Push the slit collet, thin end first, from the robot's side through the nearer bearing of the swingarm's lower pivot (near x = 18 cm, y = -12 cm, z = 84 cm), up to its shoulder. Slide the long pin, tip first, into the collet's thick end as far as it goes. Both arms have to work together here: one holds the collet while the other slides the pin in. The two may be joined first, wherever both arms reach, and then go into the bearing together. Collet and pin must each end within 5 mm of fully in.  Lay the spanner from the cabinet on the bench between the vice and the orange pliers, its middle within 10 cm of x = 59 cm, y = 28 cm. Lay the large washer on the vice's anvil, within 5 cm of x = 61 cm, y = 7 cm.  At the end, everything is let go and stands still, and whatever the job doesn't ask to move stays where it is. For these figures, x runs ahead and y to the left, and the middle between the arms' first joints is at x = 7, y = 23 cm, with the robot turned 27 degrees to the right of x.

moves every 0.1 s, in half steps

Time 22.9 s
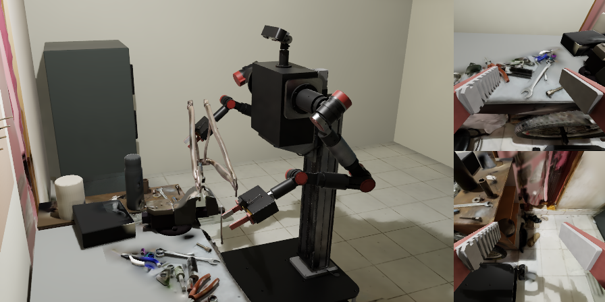C520 R451689783427563474466500594070e561668837 L500691588414541469466500594070e630674633

R496508494493502495500 L489514507497506497500
R490514492488506491500 L479526512495512492500
R486526484481510482493 L463542519492522487491
R482536474473514475493 L451558523489530483491
R477538468468518471491 L446560525487536478489
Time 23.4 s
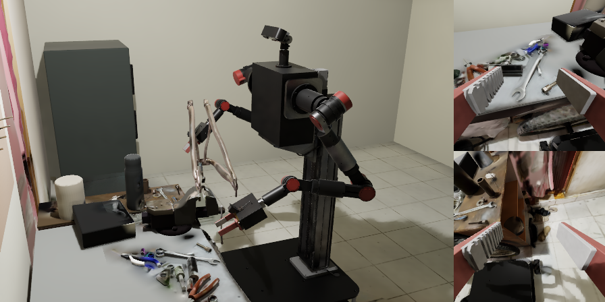C520 R449696779434569469474518595064e555673832 L492700592414547480482508598063e626676619

R478540467465520468493 L446560527484540473492
R478538467465522466492 L458546521486540469489
R478536467469524463494 L470532517489538466492
R480528467471524462491 L483516511489536464490
R482522468474526461493 L494504506490534462493
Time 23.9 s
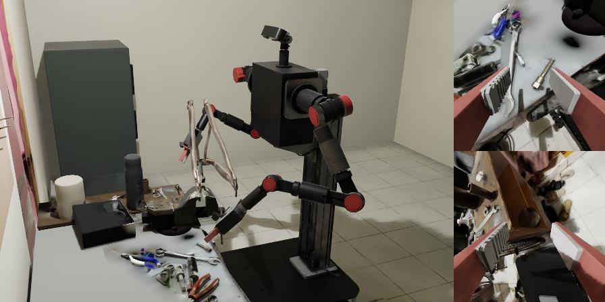C520 R444707768455578457512553584048e538682814 L483713599433574505526517595044e602667579

R486518469478528460492 L499496504493532461492
R487512472483528460494 L499492502493532461494
R491504473488528457493 L499494502492536463500
R492498474490528456495 L497494503493536466500
R491496471491528454494 L497492503496532471500
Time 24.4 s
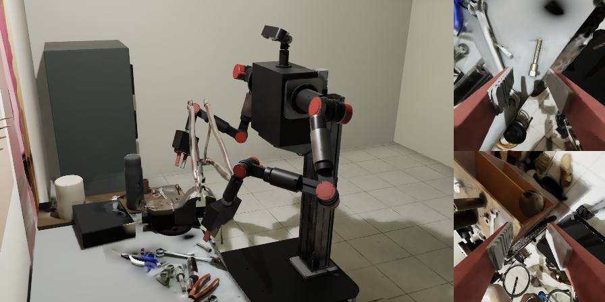C520 R443710759479587455556548567037e518682798 L484713599467593516560508580038e576651563

R492496469491528454495 L496494505498530476500
R491496467492528457494 L496496505498522482500
R492498463492528457500 L496496505498514487500
R493500455490528456500 L498498506500508494500
R491502448490530456500 L499498504
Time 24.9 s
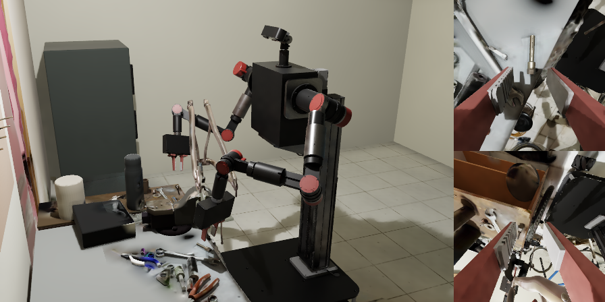C520 R442710747505587450587520544031e501676785 L483712599481597518571500570038e564646564

R490504445492530463500
R490504445493526468500 L499500504
R492504459494520476500 L499500504
R491502473495514485500
R493502489498506493500
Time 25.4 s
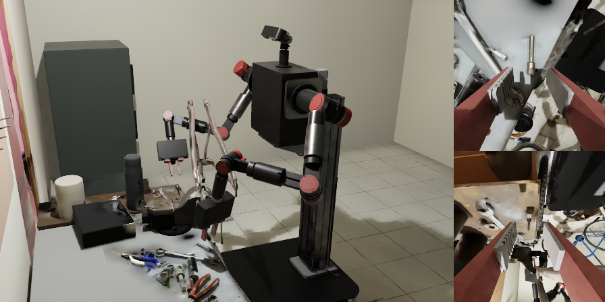C520 R441711735516581443596500527031e496672777 L483712599481597518571500570038e564647564

R495502502
R495502507
R496502505
R496502505
R497500503
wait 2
R503522492500502500500 L499518504
R508546484498504499500 L495534509
R510548478 L493550512
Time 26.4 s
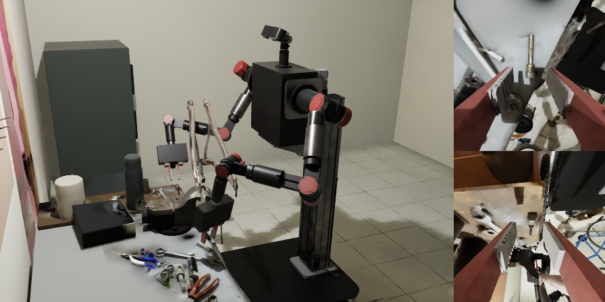C520 R441717733514581443597500524030e498672776 L483717601482597518572500570038e564649566

R508542477500502500500 L492558516
R506528483 L493546512
R504518489 L495530509
R501512492 L496520505
R502508494 L497518503
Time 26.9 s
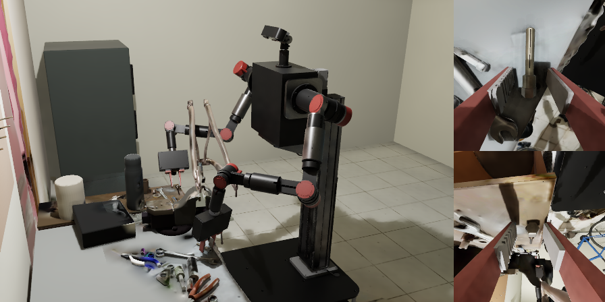C520 R442723729514581442597500523030e501673775 L481727603482597518572500570038e563653570

R501504496 L499510504
hold
hold
hold
L498500499500502500480
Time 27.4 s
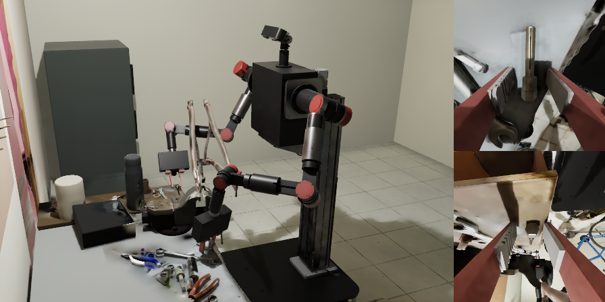C520 R442723729514581442597500523030e501673775 L481728603482597518572500569034e563654570

L500500500500502500480
R500500500500500500469 L499500497500500500470
R500500500500500500469 L500500500500498500478
R500500500500500500480 L500500500500500500483
R500500500500500500485 L500498500500500500483
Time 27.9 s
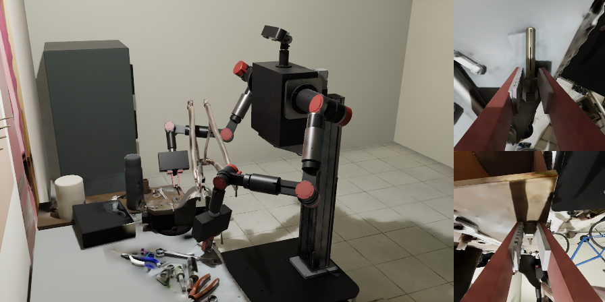C520 R442723729514581443597500523015e501673775 L481728604482597519572500569017e563654570

R500500500500500500485 L500500500500500500483
R500500500500500500485
R499476504 L502480501
R500452506 L502462501
R498442523502490511490 L517462517507500498490
R498440542505480521490 L533468531514500497490
R499464555508472531490 L546480544521500495490
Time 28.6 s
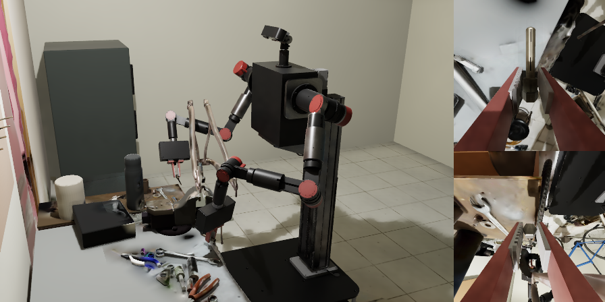C520 R442711735510584446593510534015e500673777 L486720609483595526572493569017e566653568

R498486563512468538490 L555488554524500494490
R502492566512466538490 L564504559526500492490
R502492566511464540490 L569518563529500491490
R500492566511466540490 L567520569529498489490
R502492565512466538490 L562518571529496489490
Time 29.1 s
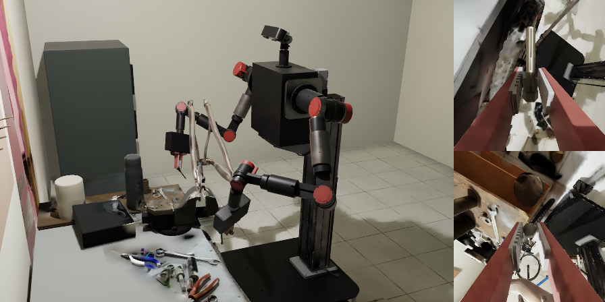C520 R442708753494589456567537565015e506679791 L503722626490586550570470565017e577657568

R506494560512466538490 L560516575528496487490
R508496554512466538490 L557514578528494487490
R513498547512464536490 L552510580530492487490
R517498542512464536490 L549510582529492485490
R521500535512464538490 L546508585530492483490
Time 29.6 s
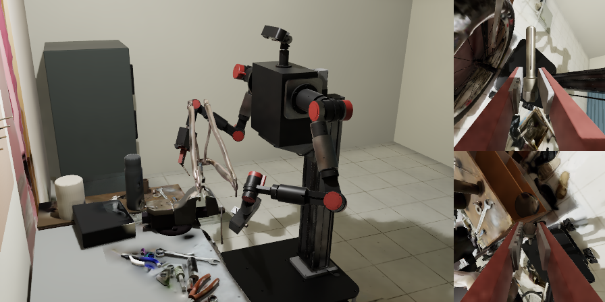C520 R444707766475588460524546586015e519682808 L517725647497570571560445557017e587664574

R525504530514464537490 L543504586530492483490
R530506523515464535490 L536502588528490482490
R534508517515464535490 L534500589528488480490
R539510510515464535490 L529498591528488480490
R542512507515464535490 L524496592526488482490
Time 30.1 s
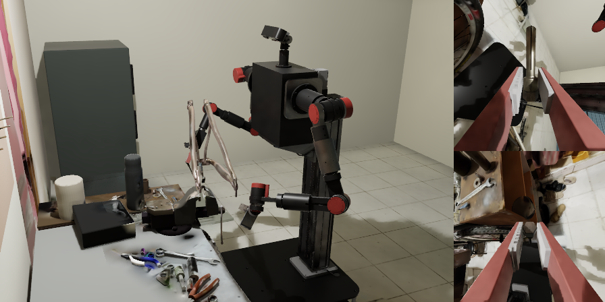C520 R453708771458581460476533591015e542679825 L526725671498549587543422545017e593673586

R547514500515464535490 L515490593525488484490
R551514495515464535490 L511488593525488484490
R554514492515464535490 L505482593524486485490
R557514489518464534490 L498478593522486487490
R562512488519466537490 L492476593520486486490
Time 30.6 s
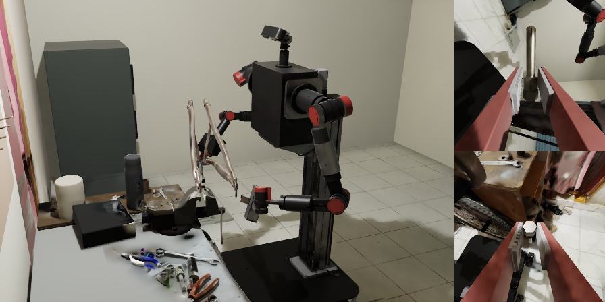C520 R466711768445570454438504579015e566663841 L527721696492530595526408531017e597680602

R565510490518468538490 L486474591519486488490
R570506489518468538490 L483472589519486490490
R574504489518470538490 L479470588519486490490
R576500489517472540490 L475468587516488491490
R579496488519472543490 L471466585514488490490
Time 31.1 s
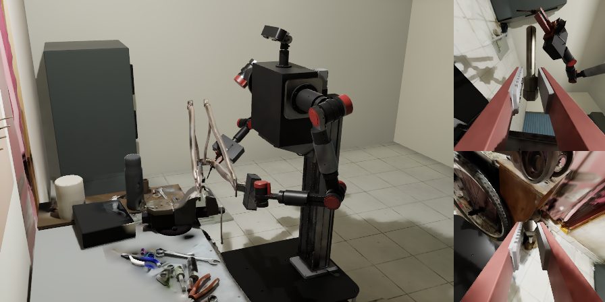C520 R485712765435555448425463555015e579643852 L521713720482515597513402518017e598684621

R583494487519474543490 L469466585513486492490
R587492489517476542490 L469466585513486492490
R590488488516476544490 L471466581513488492490
R591486488517478547490 L469466580513488492490
R595482490515480548490 L472468573513488492490
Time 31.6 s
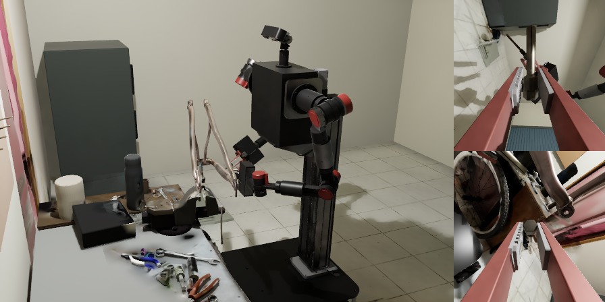C520 R506709762428536440438428531015e589632848 L514706741472506596505400508017e597684638

R598480488515480546490 L476470566511488493490
R596480488515480546490 L481476553508490495490
R596480488513482547490 L484482543508494496490
R596480488513482547490 L490490522
R596480488515480548490 L496496505
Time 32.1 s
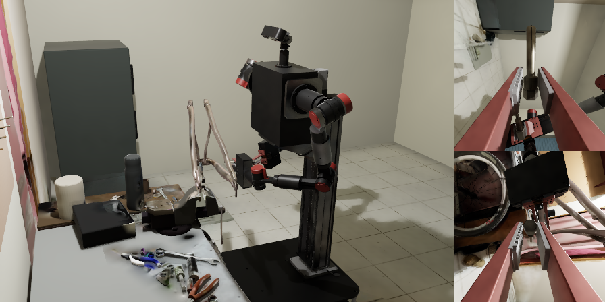C520 R536703759431510429478403507015e596630839 L510700754466500594500400500017e595682650

R579482486512482543490
R563484484511486536490
R510492478506492519490
R463498472501498504490
R472500484
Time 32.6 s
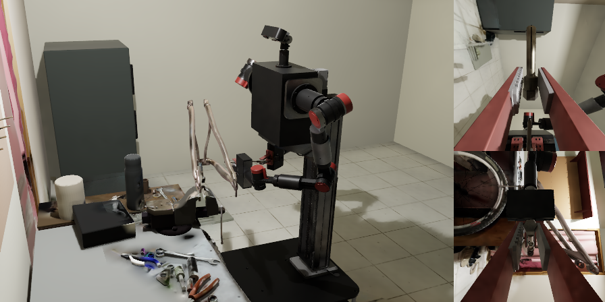C520 R543701754436501423499400500015e596634836 L510700754466500594500400500017e595682650

R494500498
hold
hold
R489500502501500496490
R477498505500498494490
R475498504500498494490
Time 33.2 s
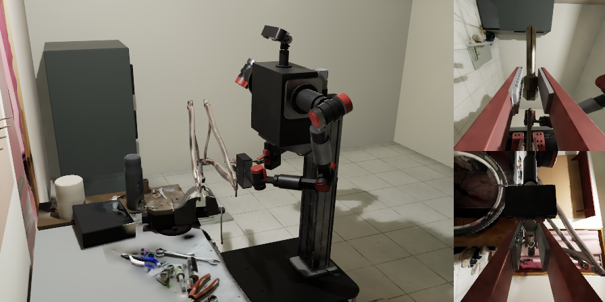C520 R538700753437502423496400500015e595633837 L510700754466500594500400500017e595682650

R476498502
R479500499
R480500497
R487500500
hold
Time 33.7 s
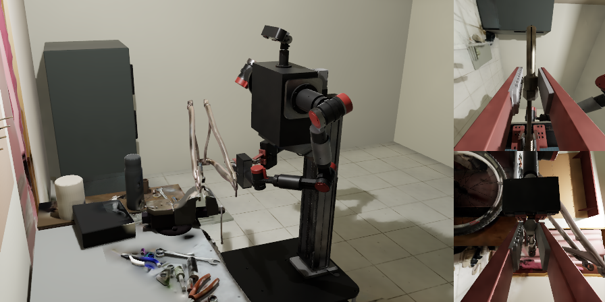C520 R534700753437503422495400500015e594633839 L510700754466500594500400500017e595682650

hold
hold
R489498500
R479496499
R471498498501500498490
R467500499
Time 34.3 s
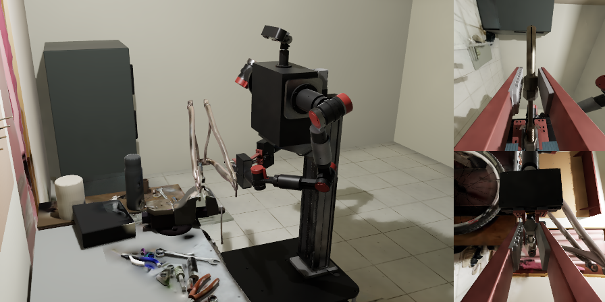C520 R529700753437504423494400499015e593634840 L509700754466500594500400500017e595682650

R467500499
R467500499
R470500500
R472500501
R475500499
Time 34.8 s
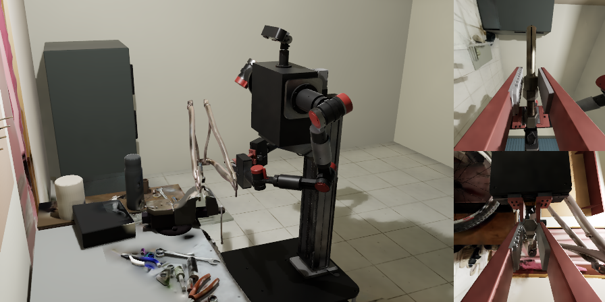C520 R521700753437504422494400499015e591637842 L509700753465500594500400500017e595682650

R477500498
R479500499
R478500501
R487500502
hold
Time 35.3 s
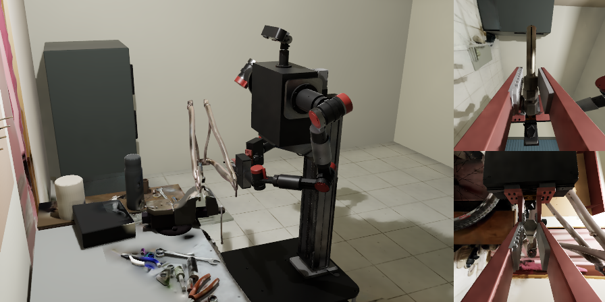C520 R517700753437504422494400499015e589638843 L508700753465500594499400500017e595682650

hold
hold
L502500501500500500516
L502500501500500500516
L500500500500500500511
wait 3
L507500481
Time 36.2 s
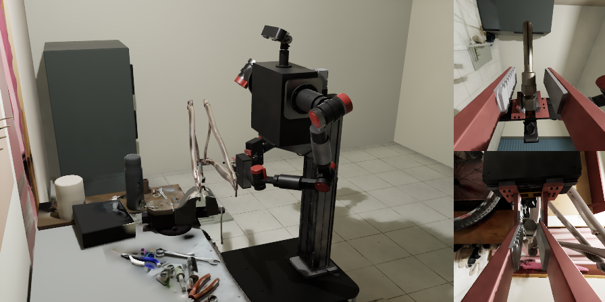C520 R516700753437505423493400499015e589639843 L509700753465500594500400500032e596682649

L514500462
R481500506 L523502442
R464500512499502502490 L528502427
R453500519 L524504439
R450498520 L518502456
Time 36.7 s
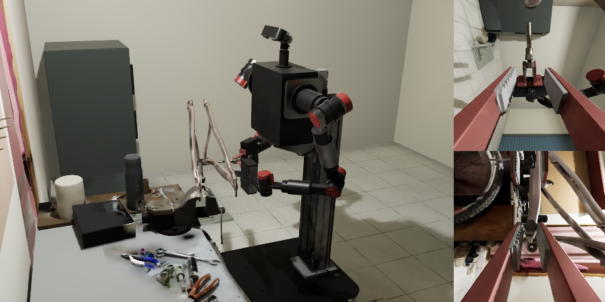C520 R508700756436504423494400499015e586641845 L515700738465500594500400500032e604683641

R453498519 L510500478
R456500516499502502490 L504502495
R478500509
R495500502
hold
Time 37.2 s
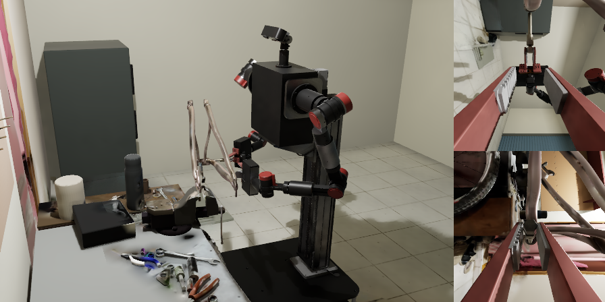C520 R501700759435503424495400500015e583643847 L516700736465500594500400500032e605683639

hold
R493498495
R486498493501500503490
R486498493501498503490
R487500495500496500490
R486500497500494500490
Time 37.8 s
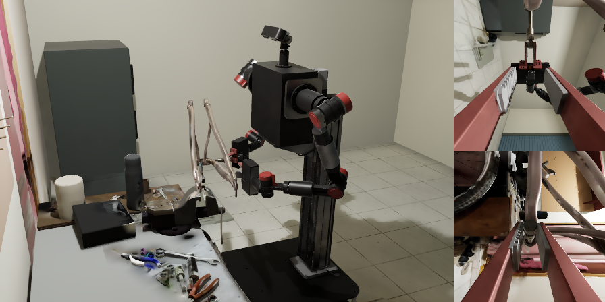C520 R498700758436503423496400499015e581645848 L516700736465500594500400500032e605683639

R486500497
R492500499
hold
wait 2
R492500504500490500490
R487500506500482500490
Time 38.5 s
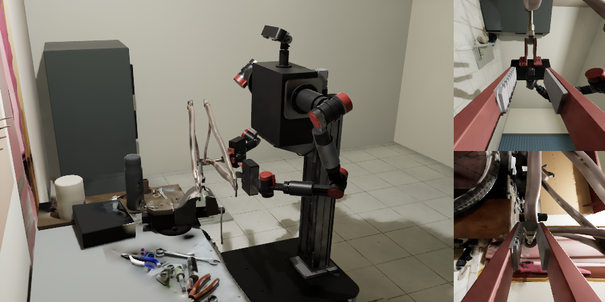C520 R496700758442503419496400499015e576647852 L516700736465500594500400500032e605683639

R483500507499482502490
R478502507499482502490
R471500502502490501490
R467500497
R472500494
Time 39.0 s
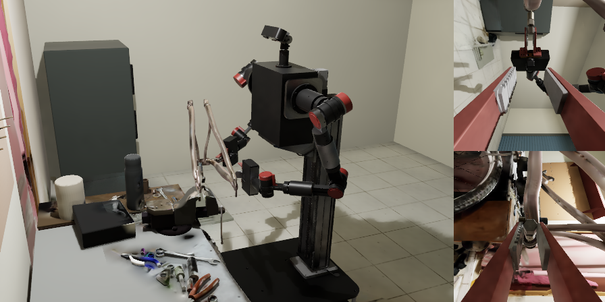C520 R489700758450503414497400499015e565650858 L516700736465500594500400500032e605683639

R479500494
R482500496
R486500497
R492500499
hold
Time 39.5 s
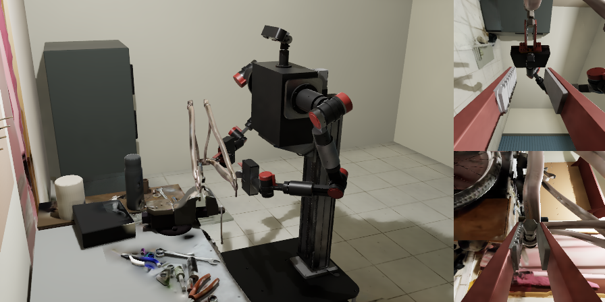C520 R486700757450503413497400498015e563651859 L516700736465500594500400500032e605683639

hold
hold
R500500500500500500532
R500500500498500499532
R500500500500500500525
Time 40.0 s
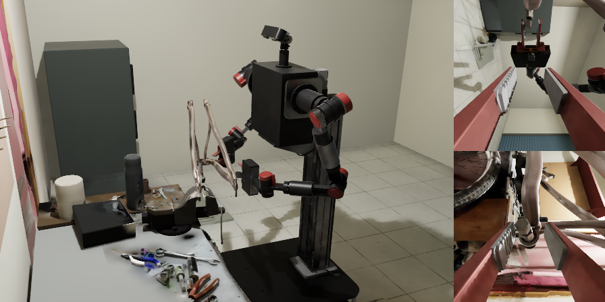C520 R485700757450502413497400499040e563651859 L516700736465500594500400500032e605683639

R500500500500500500513
hold
hold
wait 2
R499500525 L508482484502500507500
R498500552 L517466470503500516500
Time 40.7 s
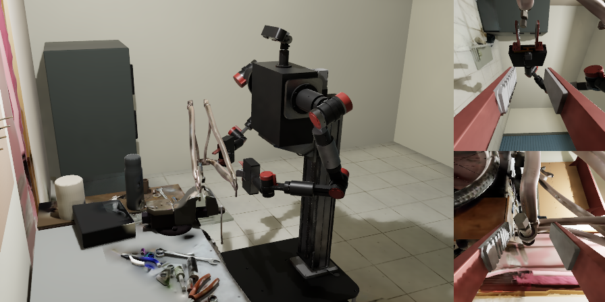C520 R485699759450501413498400500047e563651859 L516698735465499594503400499032e606683638

R501474568514498509500 L529446449501500528500
R503444575527494520500 L540428431502498537500
R504422572537492526500 L536422424502498541500
R506410566545492529500 L533422420500500542500
R495408556543484528495 L518422419492500546500
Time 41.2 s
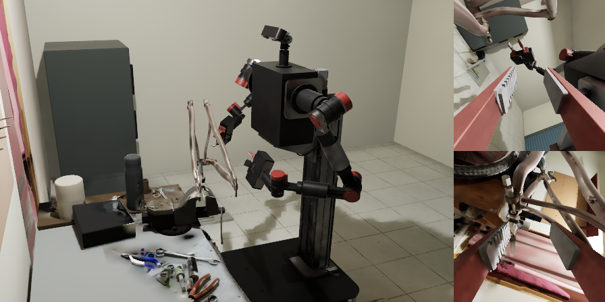C520 R485683779452516414518405473047e562622874 L525679716467486593537407499032e617681627

R479408546541478528495 L502422418489498549500
R450418520535468526495 L478432424482496549500
R427428497531458520500 L457440431476494549500
R413460464525456524500 L432452441470492547500
R410496442520454526500 L414464450467490543500
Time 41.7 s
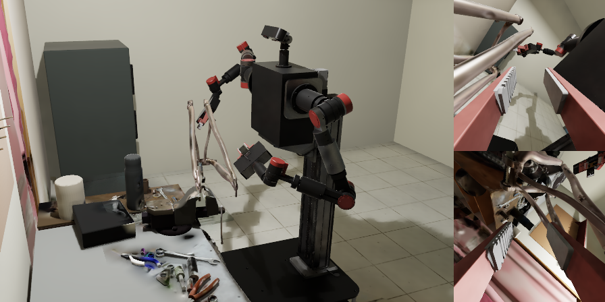C520 R466663780477535409555428458040e528594882 L514660696469491595576439520032e605682613

R416526427515460535495 L397478461463488538500
R426550416512464543500 L385488471461488533500
R438566414510470542500 L378494477461488531505
R449576411507474541500 L375500481460486528505
R455582412508474537500 L376504483458488523500
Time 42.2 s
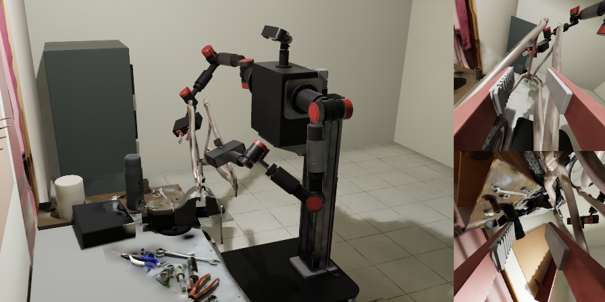C520 R447679758490539409589462474035e482598868 L482659688457516589585475546037e576680608

R457584414510474538500 L376508485455490520500
R460578411514472537500 L379514486452492515500
R462576410519468537500 L383520488450492508500
R465566409526464533500 L401528492448496496500
R468556412533464527500 L417534494448498485500
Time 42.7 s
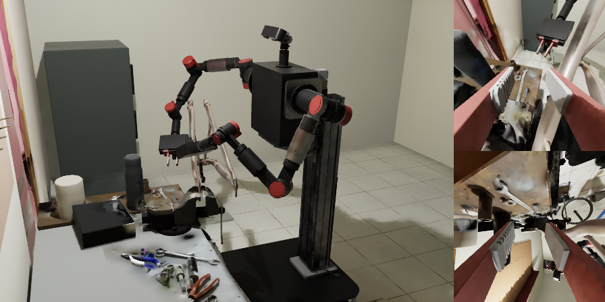C520 R436700735501555417600496499035e458606840 L453667685452553570583502555037e544666609

R472540420537464522500 L441538498453500477500
R480532425542464519500 L459542502455502471500
R483524428543464516500 L468538506461502471500
R486520433545464512500 L473530505467502473500
R489518441541468510500 L480522503475502480500
